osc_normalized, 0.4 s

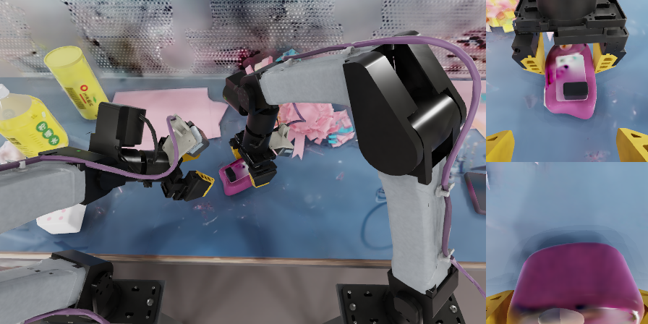R 291 6 23, -12 16 -98, -87 -49 2, 69. L 241 104 102, 39 -70 -60, -87 -49 0, 69. Camera -77 3 562, 59 3 -81, 2 -100 -2

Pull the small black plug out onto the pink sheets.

[0.000, 0.000, 0.000, 0.000, 0.000, 0.004, 0.38, 0.023, -0.304, -0.264, -0.017, 0.078, -0.071, -0.46]
